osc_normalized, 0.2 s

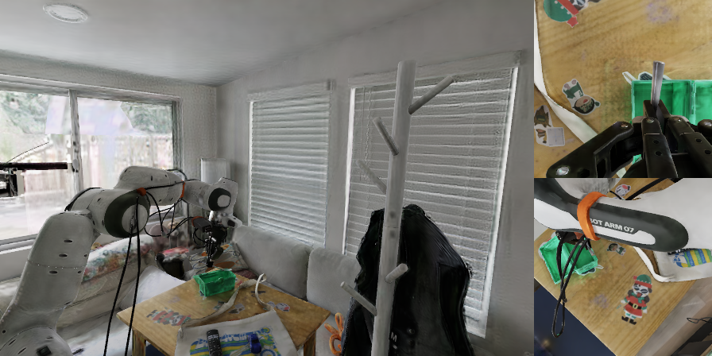R 576 198 132, -23 7 -97, 21 98 2, 6. Camera -36 -735 621, 70 71 -13, 71 -70 2

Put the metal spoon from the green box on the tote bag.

[-0.062, -0.174, -0.021, 0.025, -0.065, 0.166, 1.00]
